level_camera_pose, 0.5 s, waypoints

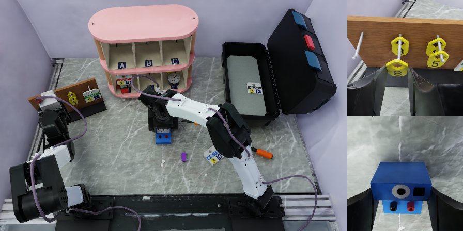R -25 934 504, -1 94 33, 100 -1 5, 62. L -430 825 527, -41 19 89, 91 -1 42, 27. Camera 961, 2 85 52, 100 -2 0
R494733376499594533600499505062 L393706382459519589591499542027

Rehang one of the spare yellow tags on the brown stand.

R494733376499594533600499505022 L393706380459519589591499542000
